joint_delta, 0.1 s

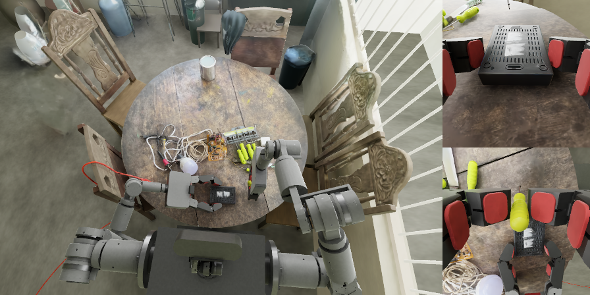R joints 49 114 88 77 22 62 95, 362 -169 131, 0 0 -100, -100 2 0, 2. L joints -82 -91 107 -116 -56 81 66, 322 -8 25, 6 -91 -42, -100 -4 -5, 74. Camera 28 -24 1317, 40 2 -91, 8 -100 1

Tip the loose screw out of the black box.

R451514555381440547606498 L503501499501501498507488
